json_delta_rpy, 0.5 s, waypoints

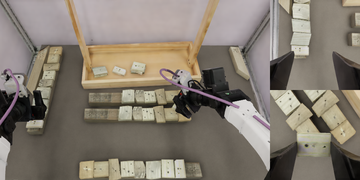R 348 -168 148, 40 55 -73, 83 -56 3, 64. L 304 386 196, 76 2 -65, 2 -100 0, 80. Camera -20 6 875, 51 1 -86, 1 -100 -1

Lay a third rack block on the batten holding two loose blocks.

{"right": {"position": {"x": -203.6, "y": -40.2, "z": -14.7}, "rotation": {"roll": -1.2, "pitch": 0.1, "yaw": 32.9}, "grip": 0.26}, "left": {"position": {"x": -0.1, "y": 0.1, "z": -0.1}, "grip": 0.92}}
